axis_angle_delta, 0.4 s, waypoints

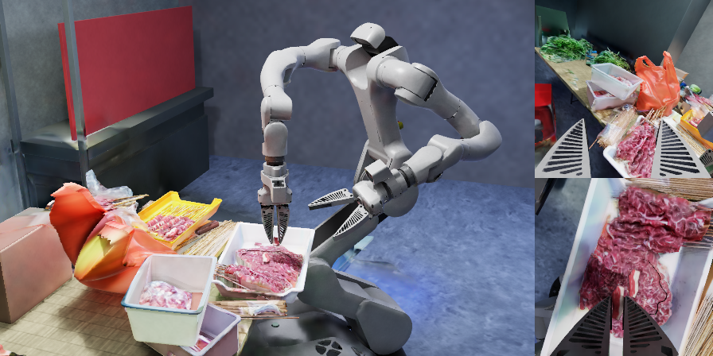R 395 186 91, 1 6 -100, 97 -23 0, 19. L 354 434 248, 93 -1 -37, 11 -95 30, 116. Camera 970 1686 874, -32 -88 -34, -94 34 0

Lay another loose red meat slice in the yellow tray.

right position: 11.3 -10.0 3.8; rotation: 0.28 -0.15 -0.95 14.9; gripper: 1.8
left position: 0.0 0.0 0.0; rotation: 0.85 -0.26 0.46 0.1
